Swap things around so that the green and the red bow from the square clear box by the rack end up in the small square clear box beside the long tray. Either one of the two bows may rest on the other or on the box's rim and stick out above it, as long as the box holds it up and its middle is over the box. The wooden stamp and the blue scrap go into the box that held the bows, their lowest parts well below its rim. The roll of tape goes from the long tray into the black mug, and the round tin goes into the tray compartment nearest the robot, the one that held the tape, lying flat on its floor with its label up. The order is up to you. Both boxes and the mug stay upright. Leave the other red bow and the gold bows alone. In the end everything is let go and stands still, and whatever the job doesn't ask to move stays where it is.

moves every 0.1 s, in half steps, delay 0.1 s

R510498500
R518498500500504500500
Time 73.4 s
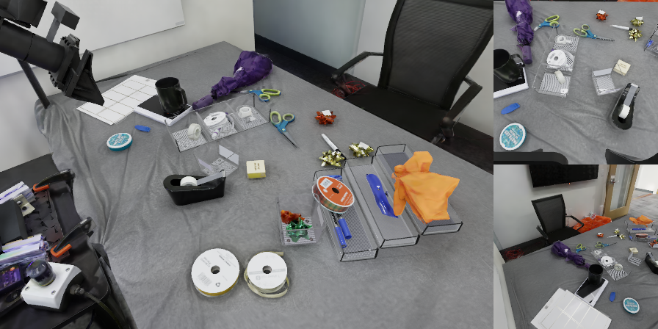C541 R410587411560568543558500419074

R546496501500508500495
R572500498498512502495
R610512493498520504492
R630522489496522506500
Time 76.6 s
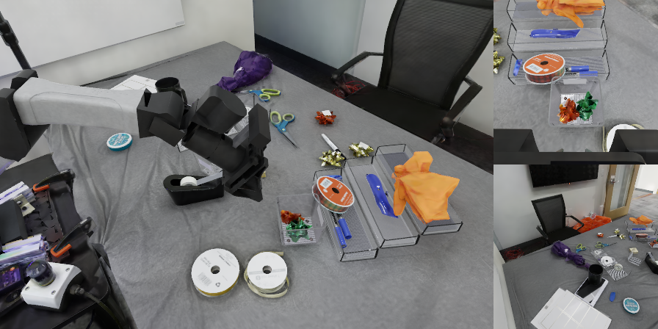C541 R500623363573569501501501400025

R498494502
R498494504
R498494504
R498494502
R498494502
R498494502
R498494502
R498494502
R498494502
R508496500500500498500
R516500500500500494500
R544506497500498486500
R570512494501498476500
R594520488501498468500
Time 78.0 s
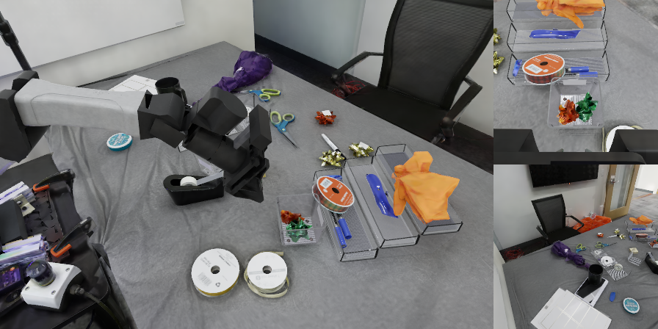C541 R502622363574567502502501400025

R600536482501500466500
R589538478501500470500
R585540474501500468500
R583538474501500464500
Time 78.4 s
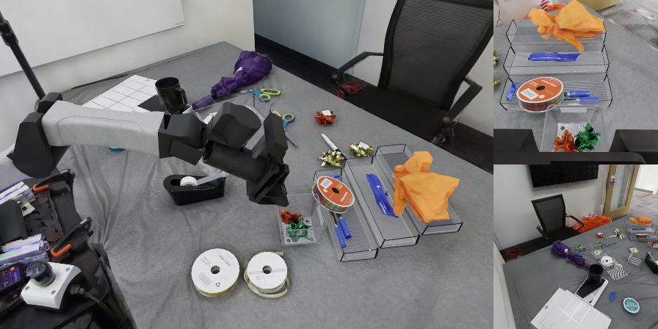C541 R515627362583556503503501400025

R567546478501500472500
R544554483500500482500
R524546489500500492500
R512544492
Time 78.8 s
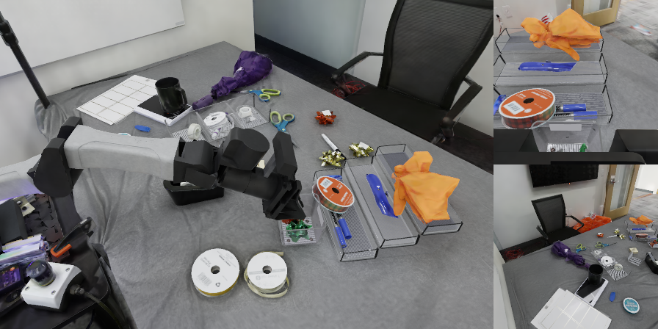C541 R523633359588547503503501400025

R510536494500500498500
R508538492
R504542492
R500548492500502504500
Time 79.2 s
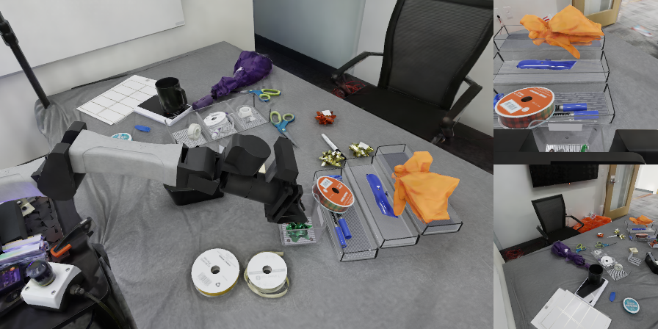C541 R524636359589545504504501400025

R500550492
R498554492
R498548492
R500544492
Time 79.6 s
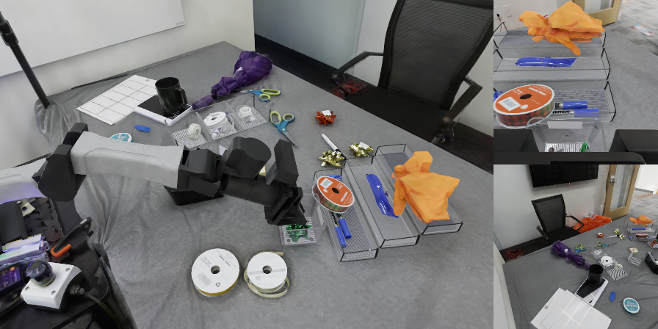C541 R524638359589546504504501400025

R492544492500502508500
R488542492500502512500
R482546492500502516500
R482546492500502516500
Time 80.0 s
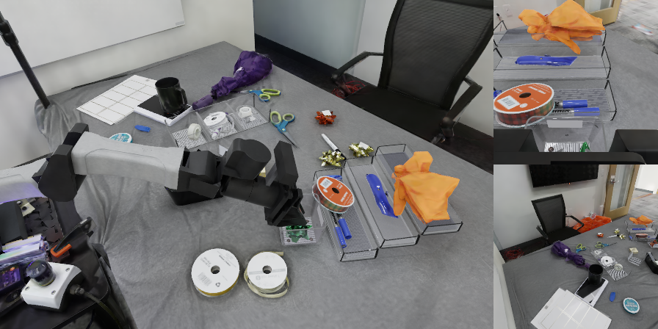C541 R523639359589546504504501400025

R484546492500502514495
R488544492500502512495
R490540492500502510492
R490540492500502510492
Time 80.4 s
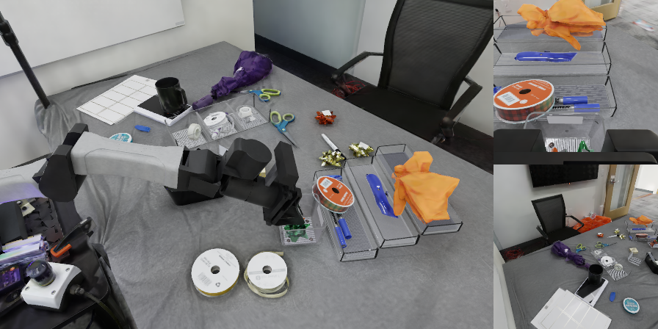C541 R523640359587548504504501400018

R490542492500502510495
R490538492500502510495
R490532492500502508495
R490524494500502508496
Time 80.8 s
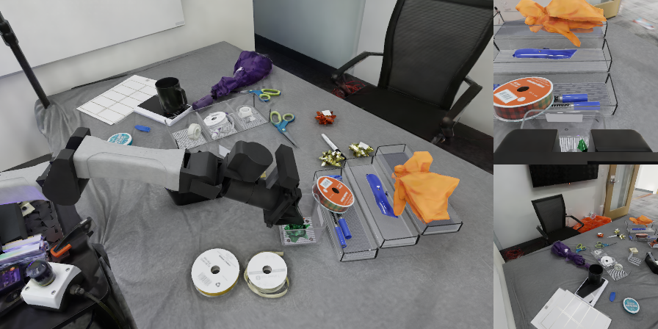C541 R523641359587549504504501400003

R490524494500502508500
R490522494500502508500
R490522496500500506500
R492522496500500506506
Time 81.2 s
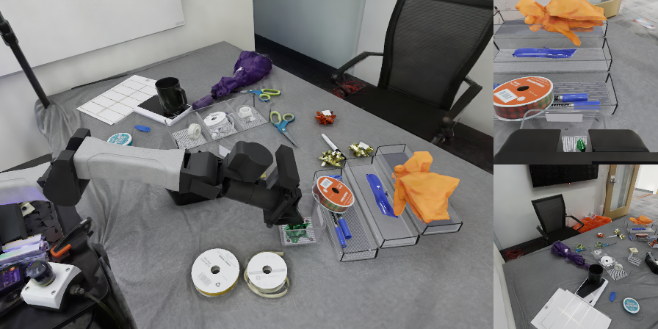C541 R523642359587549504504501400001

R492522496
R490520496500500506500
R490520496500500506500
R490522496500500506500
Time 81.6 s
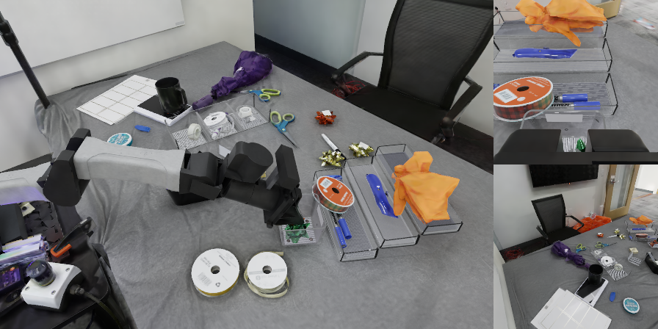C541 R523642359587549504504501400001

R490520498500500506500
R490522498500500508500
R490520496500502508500
R490520496500502508500
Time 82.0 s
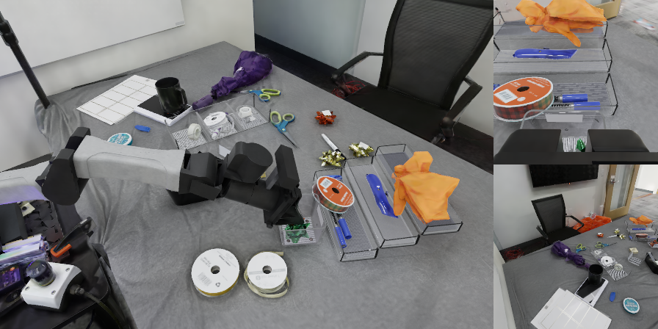C541 R523642359587549504504501400001

R492520498500500506500
R492520498
R492518498
R492518498
R492518498
R492518498
R492518498
R492518498
R492518498
R492518498
R502490498498500498500
R512462498498500490500
R522400497499500476500
R534340497499500462500
R534292497497500456500
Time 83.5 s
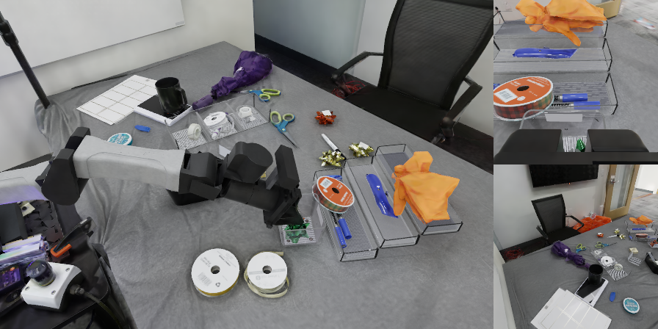C541 R522642359587549504504501400001

R534246497497500448500
R524176509497498440500
R516110520496496430500
R492120568493482438500
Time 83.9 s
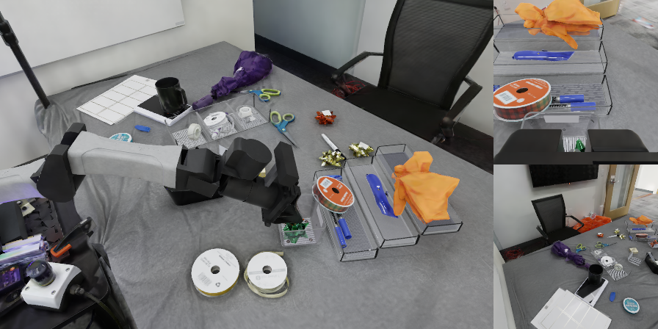C541 R521636358587549504504501400001

R469156611491468448500
R439240643489456468506
R422318672488448484500
R404380680490444496500
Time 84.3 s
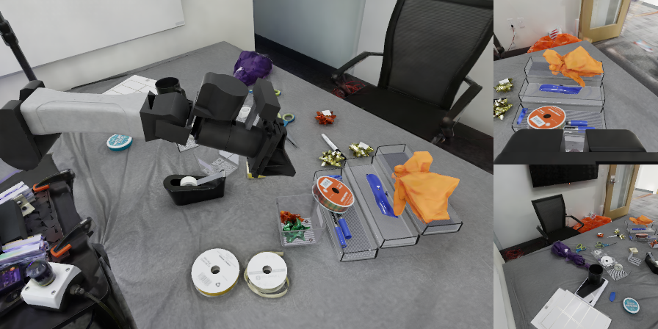C541 R515606365589544510513496401000

R392408667490444500500
R383402643492446498500
R385378627496446490500
R389362617498448484500
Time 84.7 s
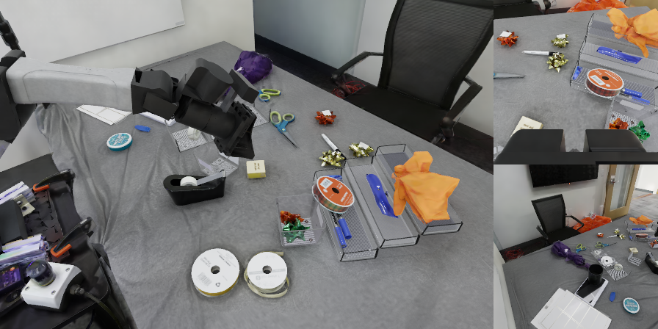C541 R497615386573563527537497407000

R393360612502450480500
R404374598504456480500
R412392594506458480500
R434406578506464480500
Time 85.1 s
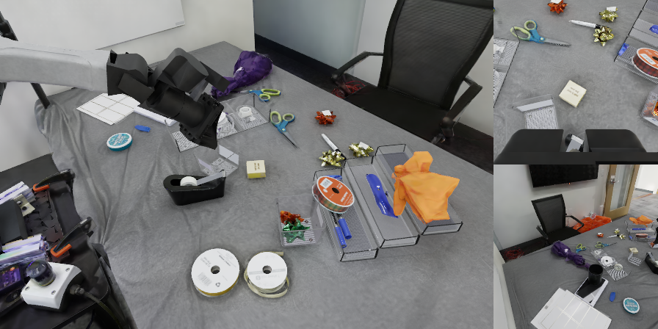C541 R472616398554574540558502419000

R452412567509470478500
R481424556509476478500
R499434550511482476500
R517420546513486470500
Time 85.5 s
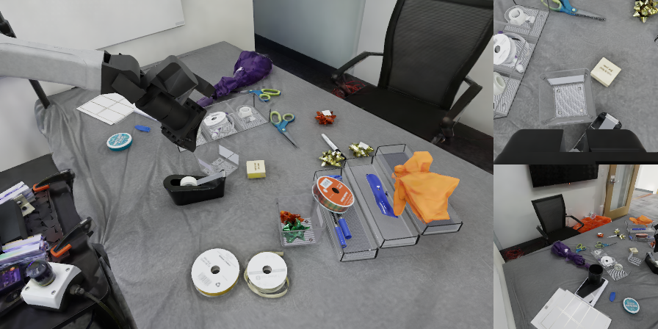C541 R459622403539581544567508426000

R527412545513490466500
R535404545513490462500
R539400545515492462500
R539400545515492462500
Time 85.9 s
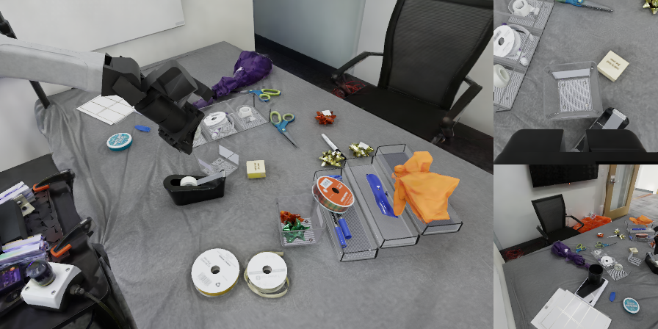C541 R457624403536582544568509427000

R539400545515492462500
R541402541513494462500
R543404531513496462500
R546416519511498466500
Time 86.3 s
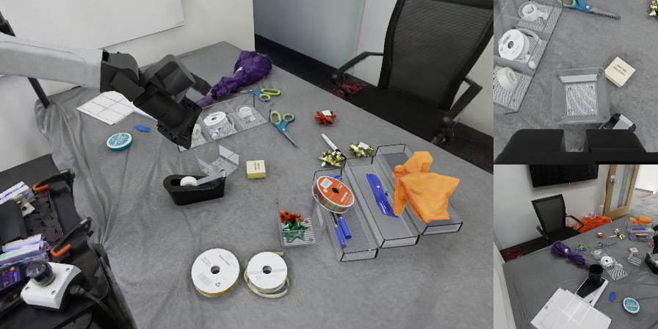C541 R457621407537580547570509429000

R542440509509500472500
R532468505504502482500
R522490503502502490500
R512498500
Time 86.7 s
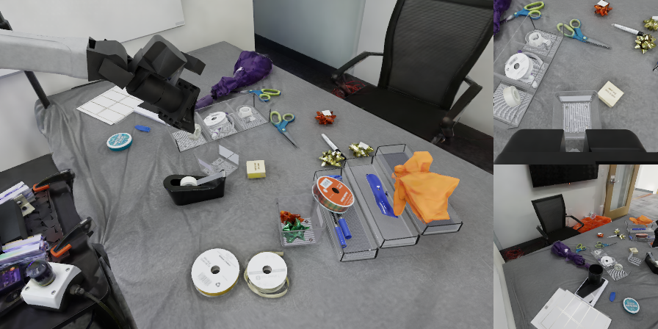C541 R461612409546573551572503430000

R508502498
R504504498
R502506498
R500508498
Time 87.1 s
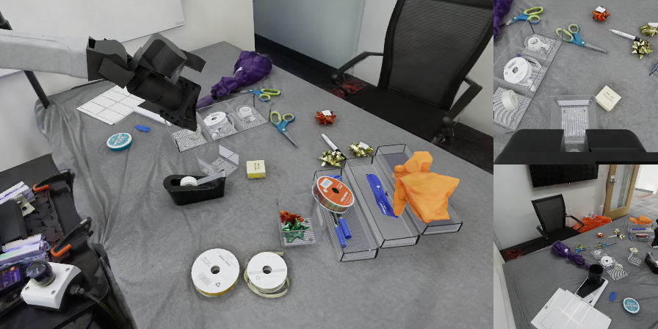C541 R462611409548571551572502430000

R498510498
R498510498
R498508498
R500508496
R498508498
R498508498
R506508492498504502514
R514510486498508502505
R537512471498516502500
R555520455500526502500
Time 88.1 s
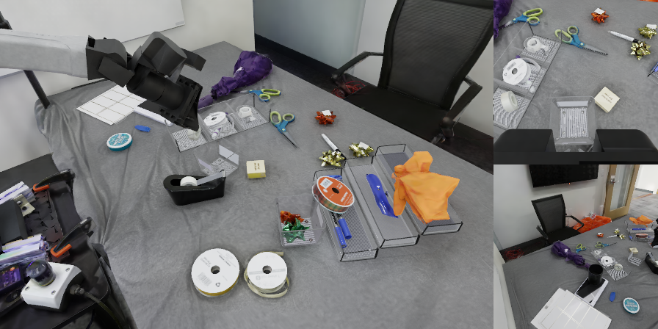C541 R463610409549571551571501430004

R580534424500540504509
R594544398500552506509
R607548380500560504511
R609546371502564502505
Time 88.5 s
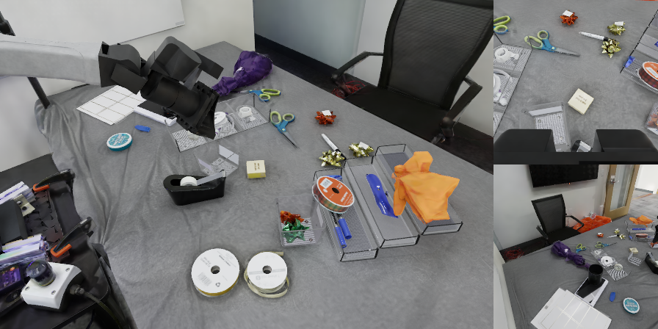C541 R476612399558570541557500418009

R599544368502564500516
R593544368504564498511
R575544378504558498506
R565544387504552498500
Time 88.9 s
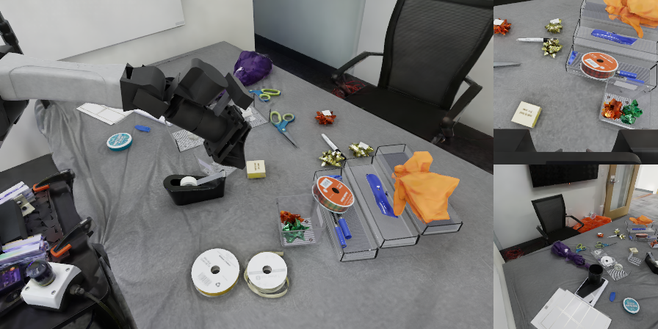C541 R492616379570569521529499404026

R548540407504544498500
R538536423504536498500
R523532445504526500500
R519528460502520500500
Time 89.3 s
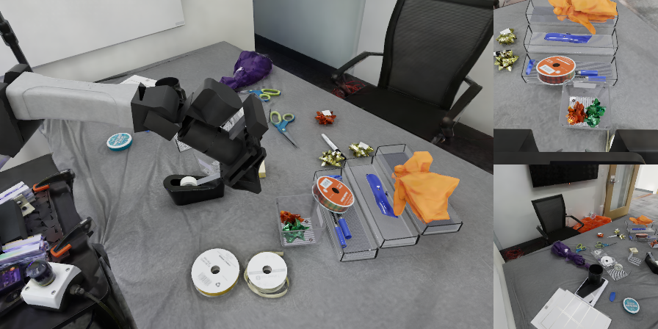C541 R500619364574567506508500400025

R513526476502512500500
R506526486502508502500
R504526490
R502528490
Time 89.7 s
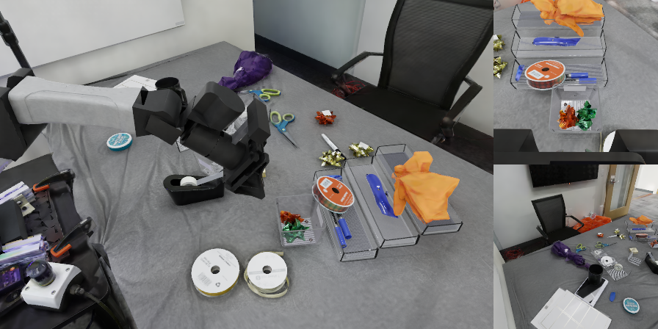C541 R501619362575566503503500400025

R502528490
R502530490
R502526492
R500518492
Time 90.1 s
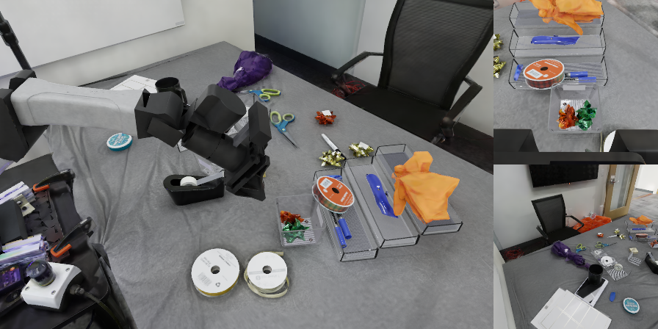C541 R502621361575567502502501400025

R500504494
R500494498
R500492502
R500492502
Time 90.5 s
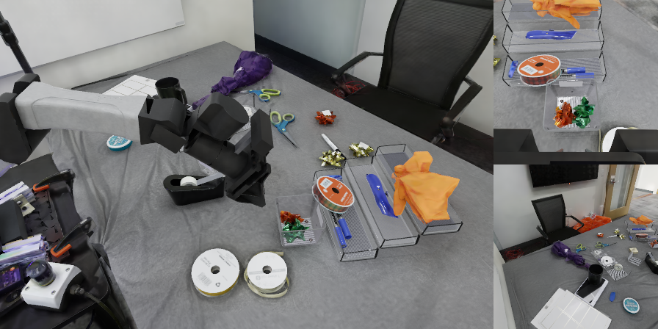C541 R502623360574568501501501400025

R500494502
R500494502
R500494502
R500494502
R500494502
R500494502
R508496500500500496500
R516500500500498494500
R538506499500498488500
R558514495500498482500
R580528492501496474500
R584548488501496474500
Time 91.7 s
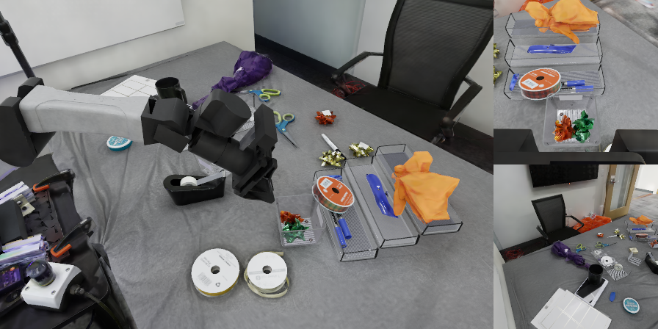C541 R508621360579561501501501400025

R564552490500496480500
R558556487500496482500
R554554491498494480500
R546556495500492484500
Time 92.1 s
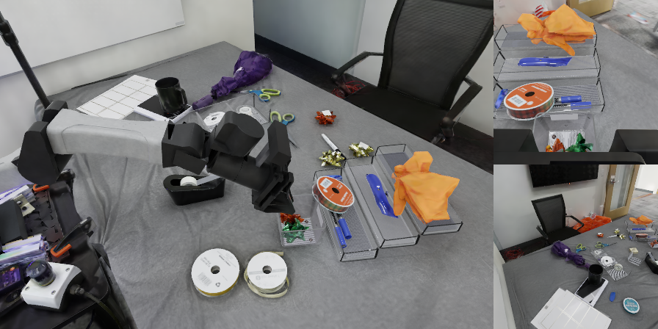C541 R518628358585552500500501400025

R526568499500492494500
R510560500500492502500
R502556502500492504500
R498552504498494506500
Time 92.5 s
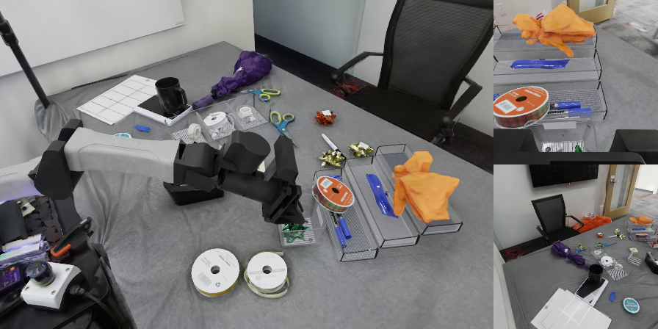C541 R522635357588548501500501400025

R496548504498494506500
R494556502498494508500
R492560502500494508500
R492558502500494508500
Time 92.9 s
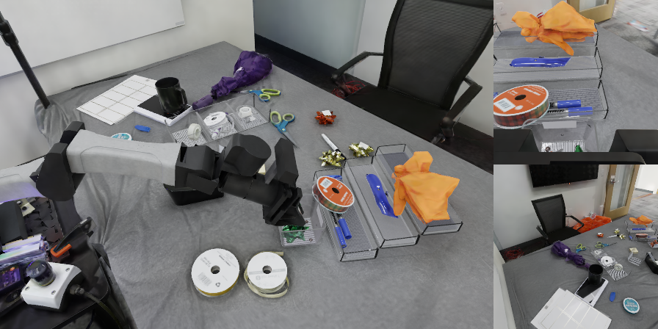C541 R522636357588548501501501400025

R492554504500494508500
R490554504500494510500
R484558504500494514500
R478560503500494518500
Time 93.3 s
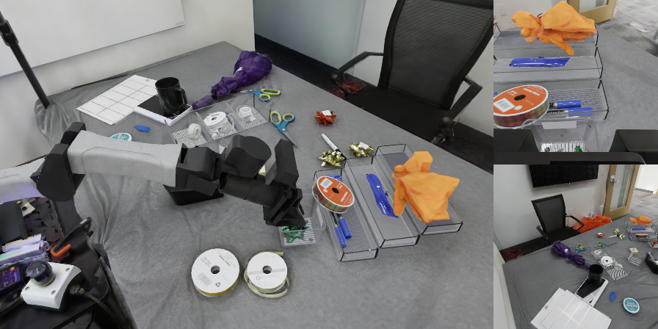C541 R523637357588548501501501400025

R474560501500494520500
R468560503499494524500
R468558503499494524500
R472554501500494520495
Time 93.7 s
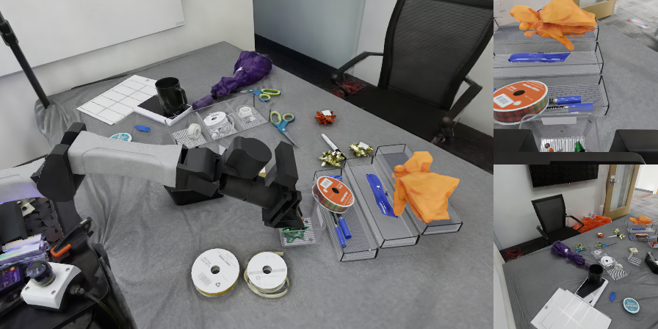C541 R522639357586550501501501400025

R478548501500494516495
R480546502498494516492
R480546502498494516492
R480546502500494514495
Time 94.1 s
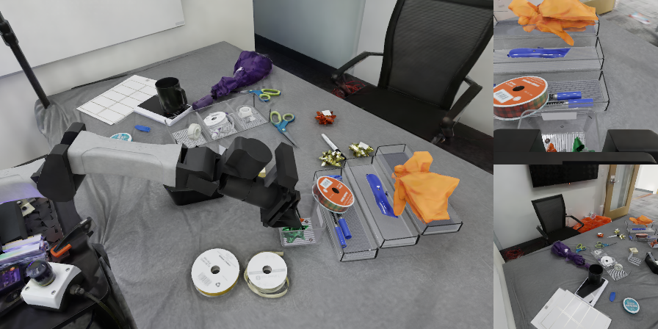C541 R521639357585552501501501400013

R482544502500494512495
R484538502500496510495
R486530502500498510495
R484530500500500510500
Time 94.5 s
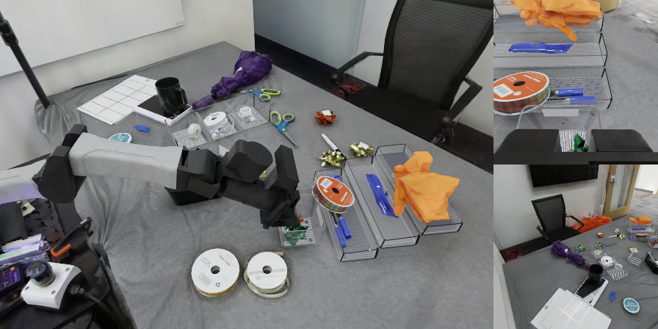C541 R520641357585553503503500400003

R484528500500500512500
R484528500500500512500
R484526500500500512506
R486526500500500510500
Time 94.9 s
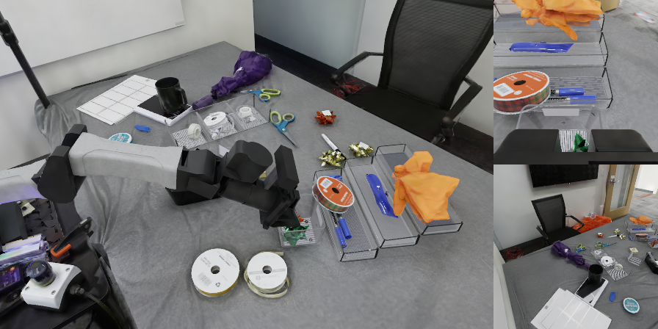C541 R520641357584553503504501400003

R490524500500500508500
R490522500500500508500
R490522500500500506500
R494520500
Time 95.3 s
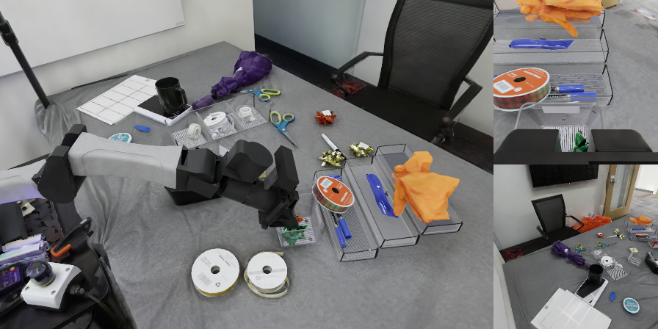C541 R519642357583555503504501400003

R496520500
R494520500
R494520500
R494520500
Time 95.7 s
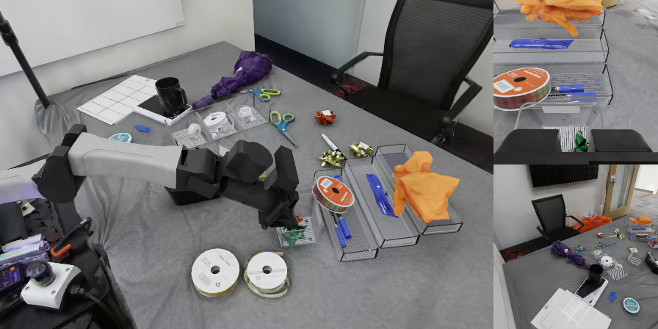C541 R519642358583555504504501400003

R494520500
R494520498
R494520498
R494520500
R494520500
R504494498500502498500
R514466498500502490500
R526408499499502476500
R538352499499500462500
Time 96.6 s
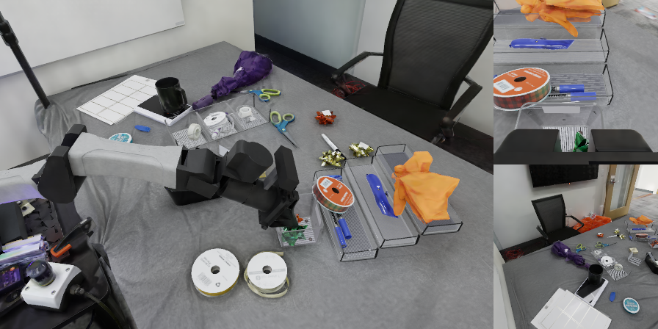C541 R519642358583555504504501400003

R540322499499500458500
R540294499499500452500
R540286497497502452500
R540280497497502450500
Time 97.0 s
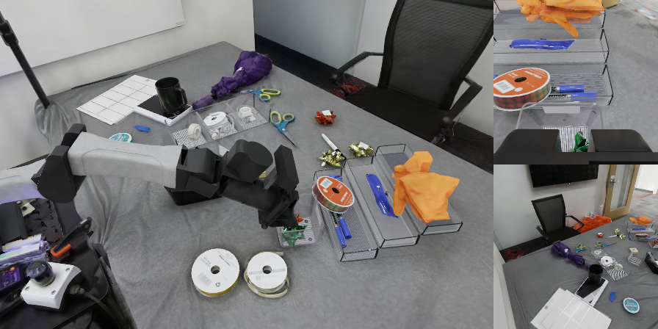C541 R519641358583555504504501400003

R540308497499502454500
R542332499499500456500
R542334499499500456500
R542332499499502456500
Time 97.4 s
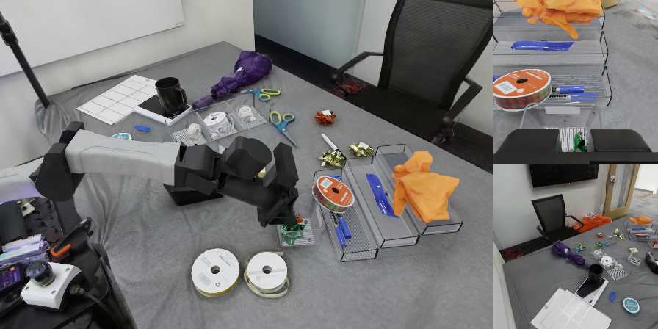C541 R519640358583555504504501400003

R544332497499502456500
R544330499499502454500
R544328499499502454500
R546328499499502454500
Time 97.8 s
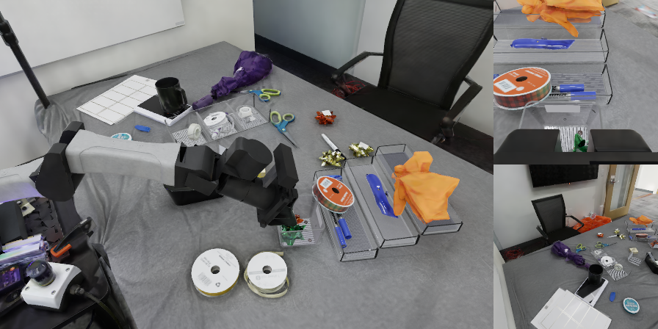C541 R518640358583556504504501400003

R546330499499500454500
R546338499499500456500
R544350499499500458500
R538374499499500462500
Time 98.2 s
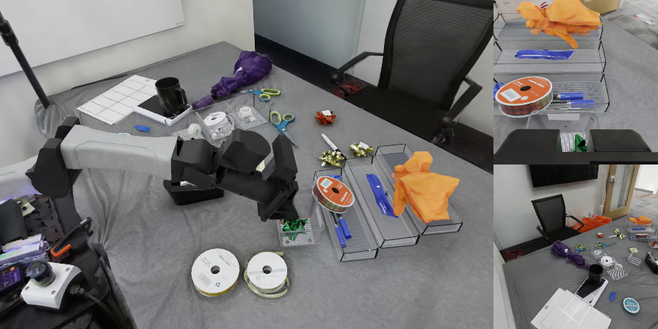C541 R519635357585553504504500400003

R528414501501500472500
R518460500500500484500
R508512500500500496506
R500544500502500506500
